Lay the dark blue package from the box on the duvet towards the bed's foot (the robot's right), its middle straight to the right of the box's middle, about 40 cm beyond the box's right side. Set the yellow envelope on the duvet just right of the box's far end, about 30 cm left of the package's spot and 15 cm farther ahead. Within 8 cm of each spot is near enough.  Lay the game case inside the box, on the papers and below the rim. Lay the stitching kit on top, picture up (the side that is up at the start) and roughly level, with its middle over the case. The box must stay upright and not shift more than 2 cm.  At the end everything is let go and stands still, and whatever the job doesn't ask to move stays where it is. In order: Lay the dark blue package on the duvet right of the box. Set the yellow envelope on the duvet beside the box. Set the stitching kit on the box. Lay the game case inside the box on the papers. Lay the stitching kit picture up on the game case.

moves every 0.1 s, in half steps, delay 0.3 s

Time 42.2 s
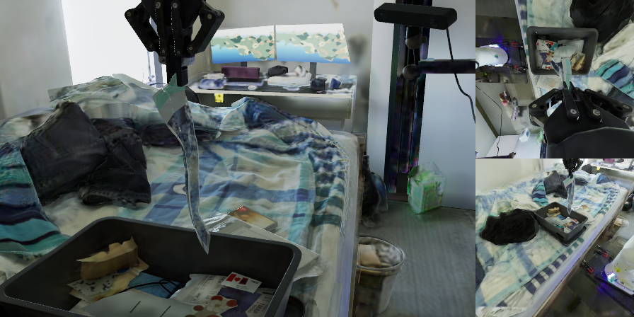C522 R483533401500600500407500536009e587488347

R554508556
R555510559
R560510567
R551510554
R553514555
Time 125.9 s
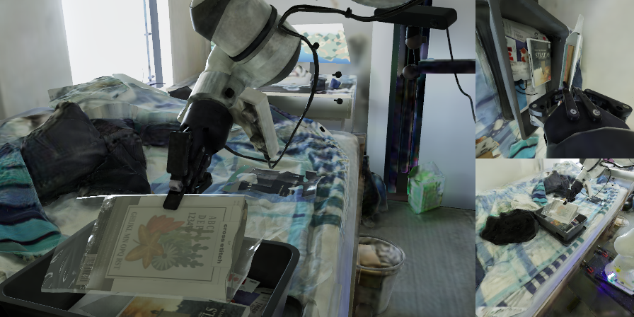C522 R478577391473557422477418448008e576492363

R489548506
R489546504
R489534504
R489524504
R489516504
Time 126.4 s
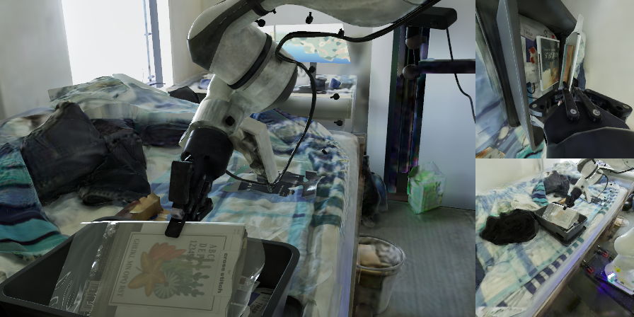C522 R478587391472556422477417448008e573494367

R489512504
R493518512505498498514
R497524518511498496508
R502526527518498493512
R504526532525498491500
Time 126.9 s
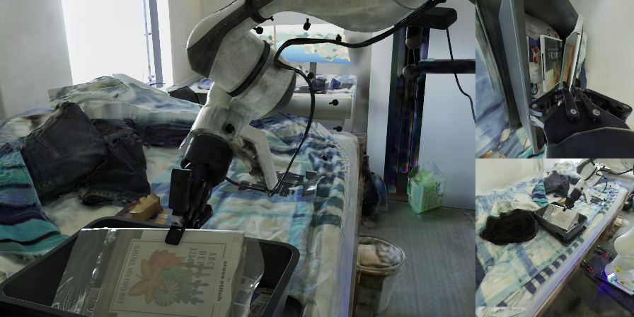C522 R478589391472557422477418448008e573494368

R504524530531498489506
R504518526534500486500
R505514519540502482500
R505512513545502480500
R511506511544504479500
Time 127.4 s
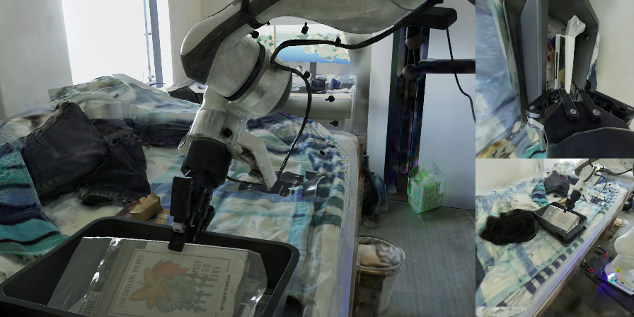C522 R479596396476568430476427437023e572494367

R514498508541506481500
R517490512540506482500
R518486514540508482500
R516450509539508484500
R514416504540506487500
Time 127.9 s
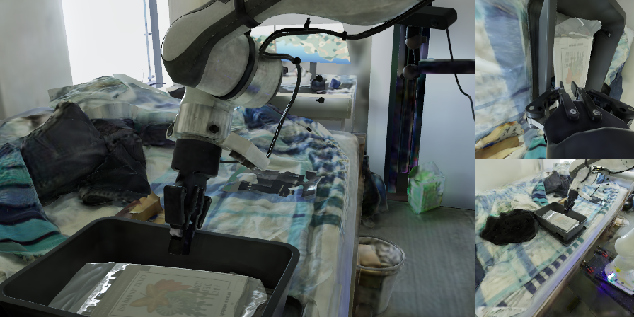C522 R479598400486587453471451418024e575492359

R501386483544506488526
R491370466548506486526
R477366442550508484522
R471370425549508482513
R483410443532508486500
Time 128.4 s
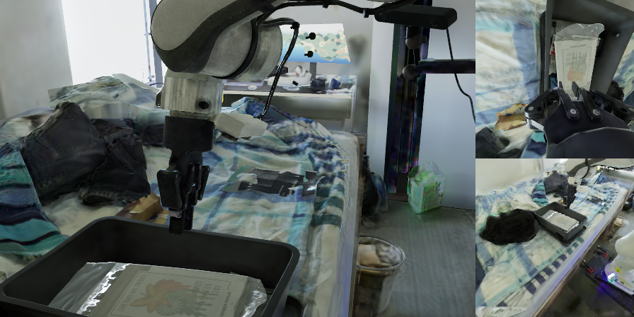C522 R479587401493597476468474409032e579490350

R496450470517508490500
R507482499506508492500
R512500514499508493500
R508504512496508494500
R507502509496508494500
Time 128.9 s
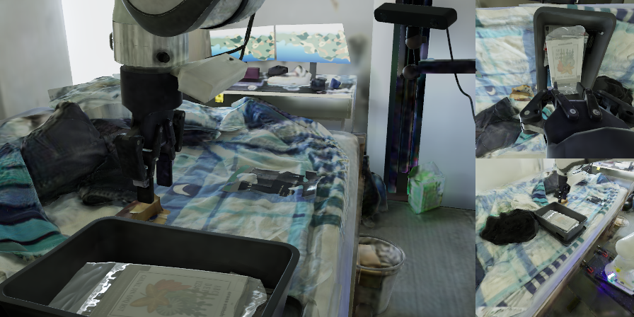C522 R474568390498600502468501405050e585488338

R504500506498506495500
R499496502
R498496499
R498496499
hold
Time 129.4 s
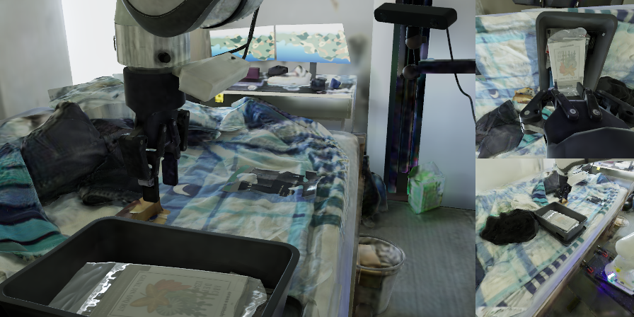C522 R475569392501600501465501406050e584488339

hold
hold
hold
hold
hold
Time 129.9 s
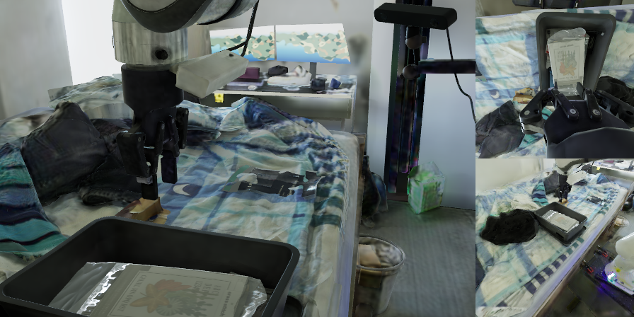C522 R475568392501600501464501407050e584488340

hold
hold
hold
hold
hold
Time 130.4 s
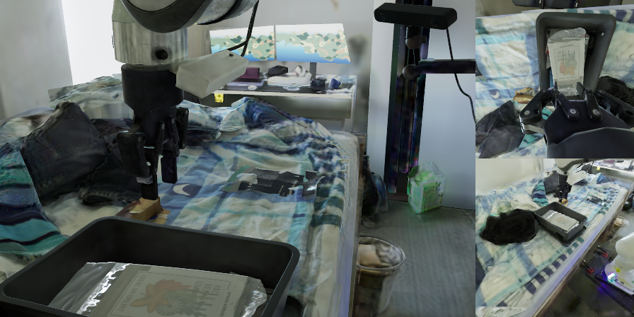C522 R475568392501600501464501407050e584488340

hold
hold
hold
hold
hold
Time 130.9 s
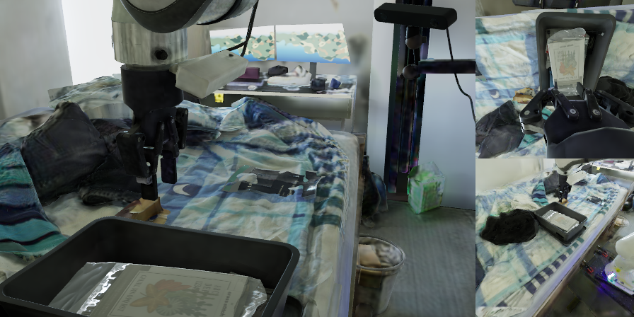C522 R475568392501600501465501406050e584488340

done
